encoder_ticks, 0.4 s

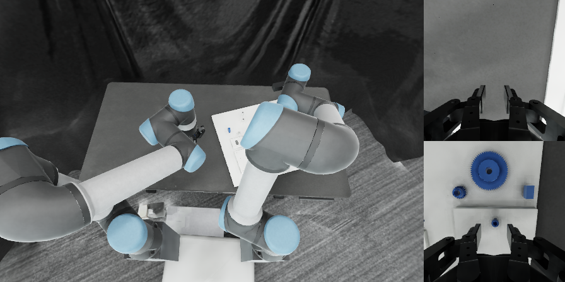R joints -204 -72 112 -128 -90 -40, 538 -342 73, -1 1 -100, 27 -96 -1, 37. L joints -225 -96 127 -121 -90 -61, 372 71 138, 0 0 -100, 28 -96 0, 27. Camera -92 -42 1046, 46 2 -89, 1 -100 -2
-272,1223,3317,587,1024,1594,37,-510,951,3495,671,1028,1353,27

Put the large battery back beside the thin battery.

-272,1222,3314,588,1024,1595,37,-510,951,3495,671,1028,1353,27
